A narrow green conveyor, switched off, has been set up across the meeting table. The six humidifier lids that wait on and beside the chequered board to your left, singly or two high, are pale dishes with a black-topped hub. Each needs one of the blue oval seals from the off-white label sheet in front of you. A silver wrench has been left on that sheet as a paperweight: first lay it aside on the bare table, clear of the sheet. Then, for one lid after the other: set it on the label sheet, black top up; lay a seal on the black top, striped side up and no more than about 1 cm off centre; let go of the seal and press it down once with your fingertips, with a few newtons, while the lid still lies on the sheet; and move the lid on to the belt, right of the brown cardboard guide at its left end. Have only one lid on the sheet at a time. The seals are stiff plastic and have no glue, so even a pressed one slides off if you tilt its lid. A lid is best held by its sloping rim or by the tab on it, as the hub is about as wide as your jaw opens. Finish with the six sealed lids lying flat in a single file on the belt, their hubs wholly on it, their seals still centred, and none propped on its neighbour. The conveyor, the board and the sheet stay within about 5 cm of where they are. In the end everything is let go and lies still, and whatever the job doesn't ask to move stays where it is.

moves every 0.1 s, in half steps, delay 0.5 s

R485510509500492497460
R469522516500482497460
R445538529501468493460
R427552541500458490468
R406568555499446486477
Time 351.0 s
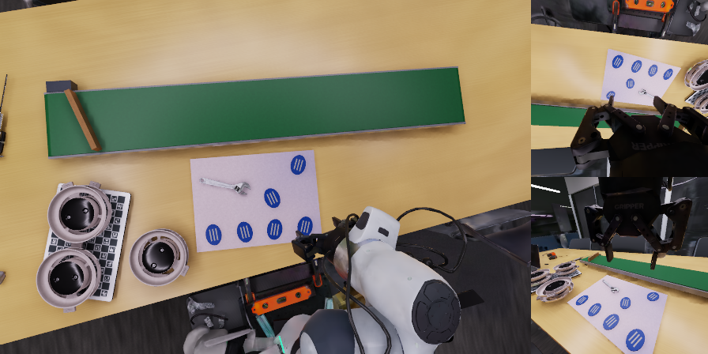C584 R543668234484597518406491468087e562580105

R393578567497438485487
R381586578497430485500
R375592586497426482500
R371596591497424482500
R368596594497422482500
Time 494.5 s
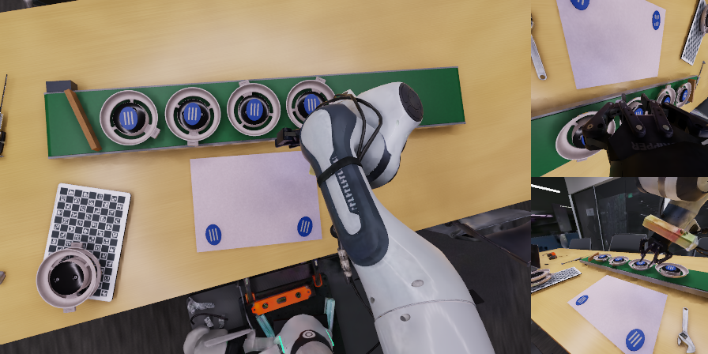C584 R525689282454589494411454496040e553580177

R375496384507510501500
R377498385507510501500
R377498388507510501500
R379498390507510501500
R379498392507510501500
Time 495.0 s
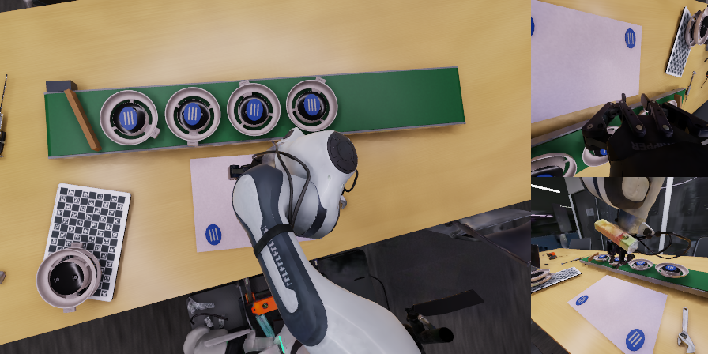C584 R496689261454589494411454496040e547574162

R380498394507510501500
R381500396506510502500
R381500399506510502500
R381502402506510502500
R380502404506510502500
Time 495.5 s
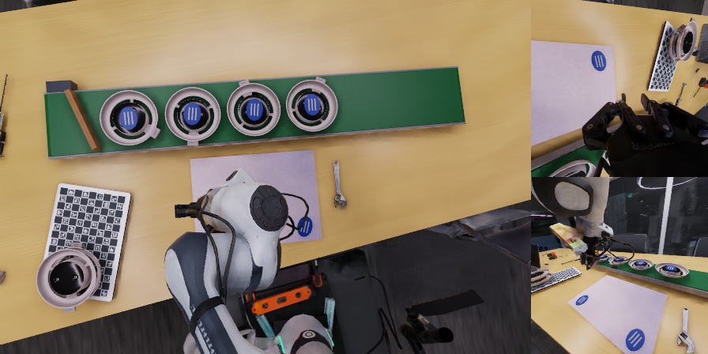C584 R468689239454589494411454496040e543572151

R377506407503510503500
R377510414503508503500
R375512425503506503500
R385526444503506503500
R395538458500506503500
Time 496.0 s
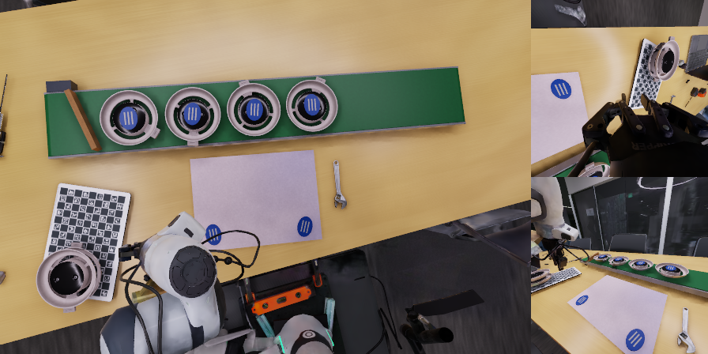C584 R442688217455589496411455495040e540572146

R422552482500506503500
R442560499500506503500
R465546510500506503500
R480530515500506503500
R490514515502506504500
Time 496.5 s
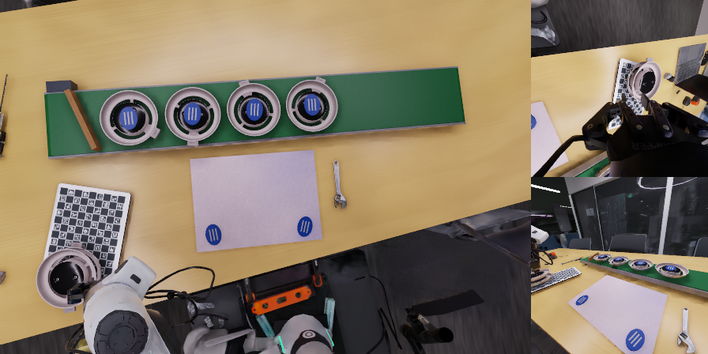C584 R417689197455589498411455496040e533574150

R496502515503504503500
R498500512505504504500
R501500511505504504500
R504502508
R505504504
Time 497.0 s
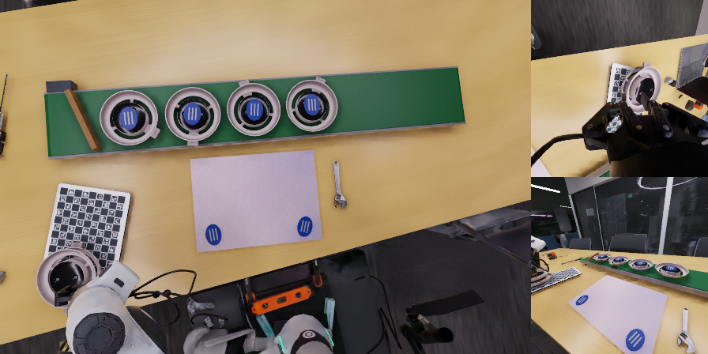C584 R410697195455589496411455497040e527577158

R507506501
R507504498
R507502498
R504500498
hold
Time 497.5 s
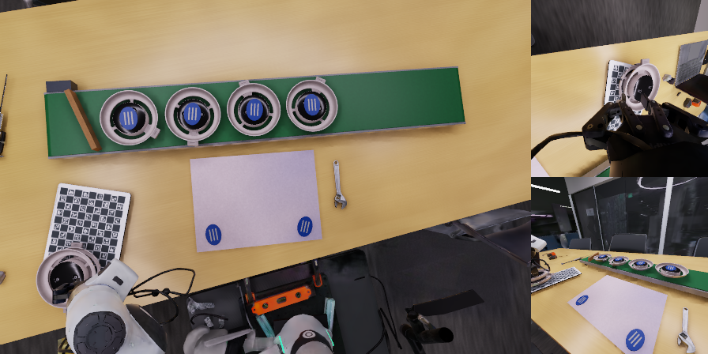C584 R409696197453589498412453498040e527578159

hold
hold
hold
hold
hold
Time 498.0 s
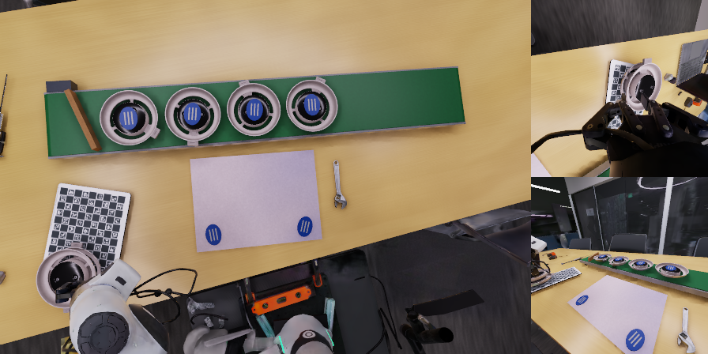C584 R410697197454589499411454498040e526578159

hold
hold
hold
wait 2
R507516498
R513530497
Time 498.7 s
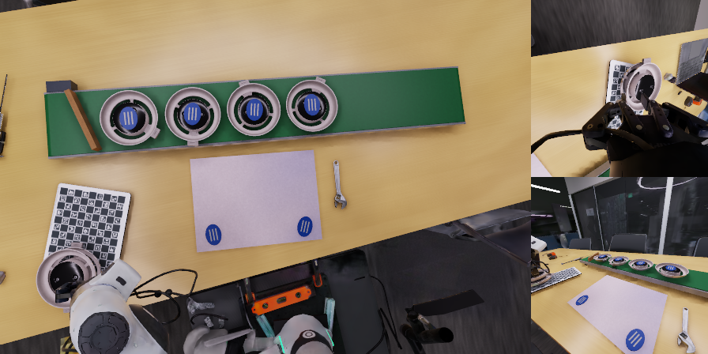C584 R409697197453588499412453499040e526578159

R506540499
R494546501
R483544502
R477542502
R479532506
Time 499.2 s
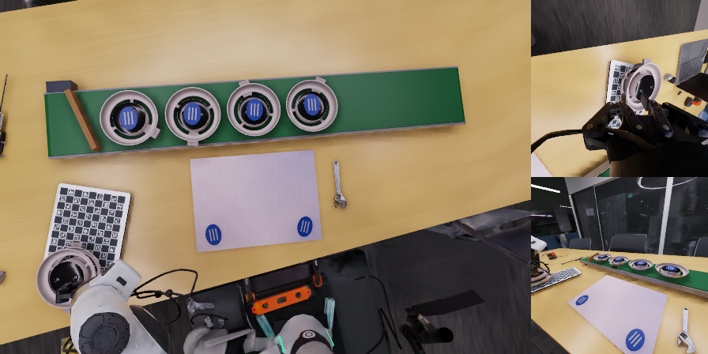C584 R410697197453588499412453498040e526578159

R481522508
R481514510
R483508512
R483506512
R483508512
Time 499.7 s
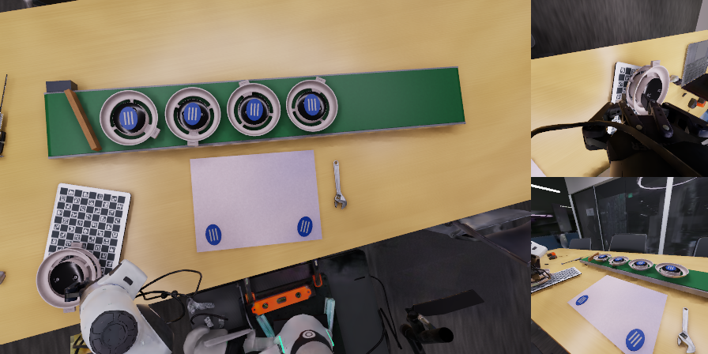C584 R411703196454589499411454499040e525579161

R484508510
R488508505
R492506501
R496502499
hold
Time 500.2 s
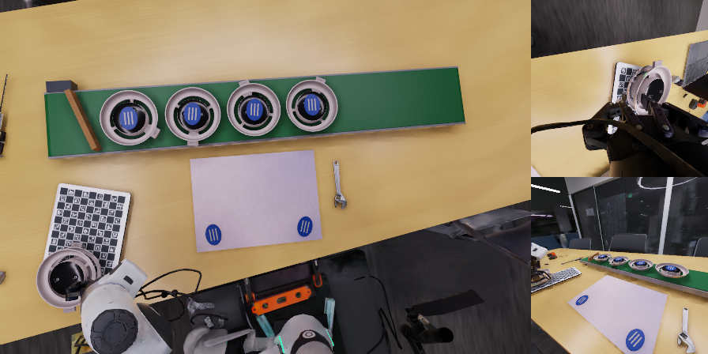C584 R411704196454589499411454498040e523580162

R501496498
R504496498
R506496499
R506496499
R506496499
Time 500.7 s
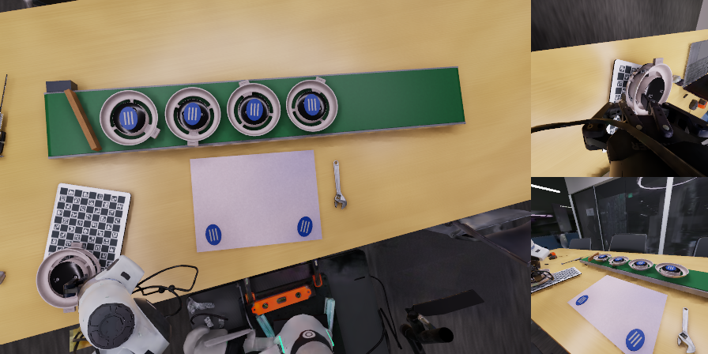C584 R408706197453588499412453498040e522581165

R506496499
R506496499
R506496499
R506498499
R506500499
R507502498
R507502498
R504502498
hold
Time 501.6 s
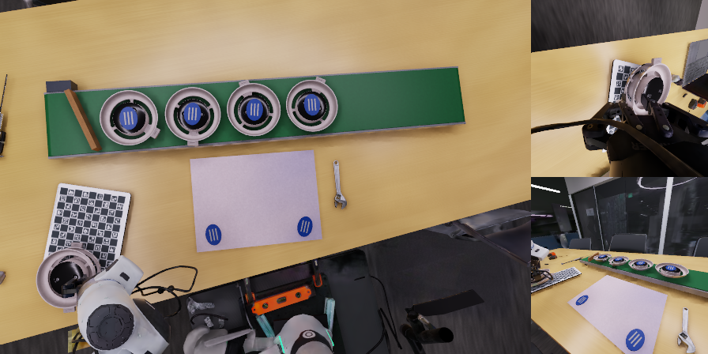C584 R408705197453588499412453498040e522581165

hold
hold
hold
R500500500498500499460
R500500500498500499460
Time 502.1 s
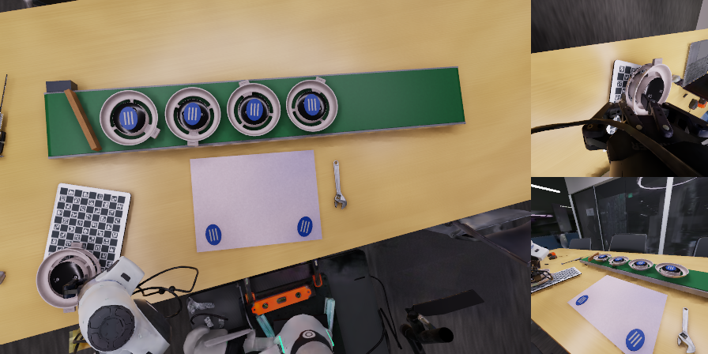C584 R409705197453588499412453498040e522581164

R500500500498500499462
R500500500498500499472
R500500500498498499481
R498500499500498497490
R500478500500498497493
R500456500498498499493
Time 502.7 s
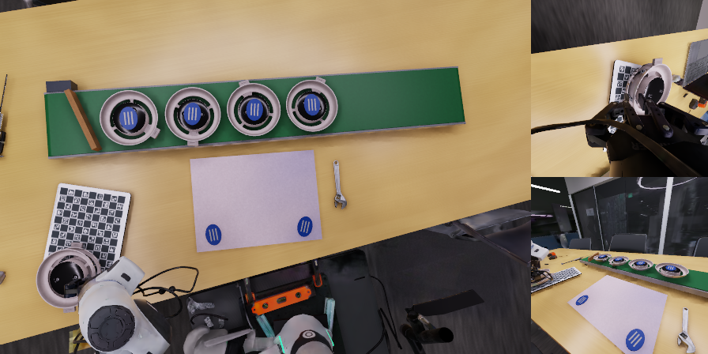C584 R409705197453588499412453498023e522581164

R523440513500500500493
R548430527
R591446547
R628468559
R654488565
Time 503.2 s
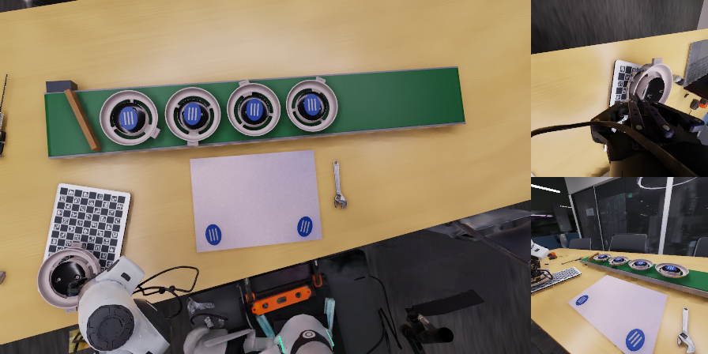C584 R410704197455589498411455498007e524580162

R664500568504494501493
R667502568504494501493
R666502569504494501493
R665500571506496502493
R662500571506496502493
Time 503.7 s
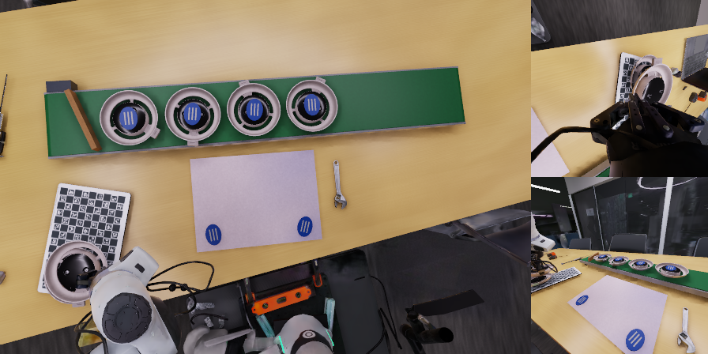C584 R422696205454589498411454501007e531575155

R660500570505496504493
R657502570505496504493
R656502572505496504493
R655504573503496503493
R656506574504494501493
